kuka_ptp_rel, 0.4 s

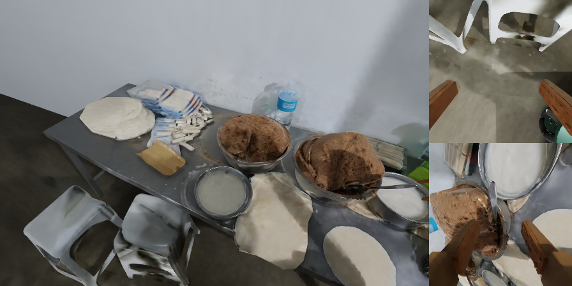R joints 163 -84 95 112 4 -124 -97, 563 -559 226, 53 -3 -85, -85 -4 -53, 36. L joints -83 -90 105 -102 18 46 -21, 369 419 -216, 39 0 -92, 0 -100 0, 72. Base. Camera 268 -1 690, 72 0 -70, -1 -100 0

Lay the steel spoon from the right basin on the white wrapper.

R: PTP_REL {A1 -0.96, A2 -0.01, A3 0.04, A4 -2.65, A5 -0.26, A6 3.97, A7 -0.44}
R: GRIP(36.2)
